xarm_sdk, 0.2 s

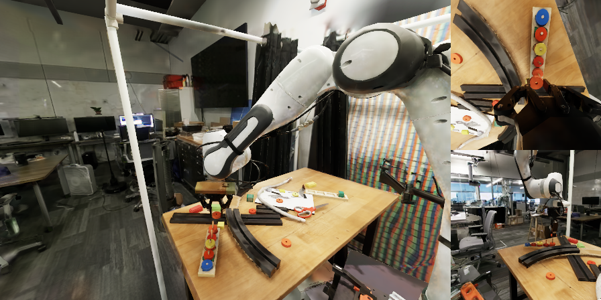R 616 93 100, 1 0 -100, 71 70 1, 36. Camera 128 480 524, 72 -65 -24, -68 -73 -3
arm.set_servo_cartesian([616.1, 93.1, 100.0, 179.6, 0.7, 134.6])
arm.set_gripper_position(371)

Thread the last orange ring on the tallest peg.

arm.set_servo_cartesian([624.1, 104.1, 91.0, 179.9, -0.1, 134.7])
arm.set_gripper_position(2)
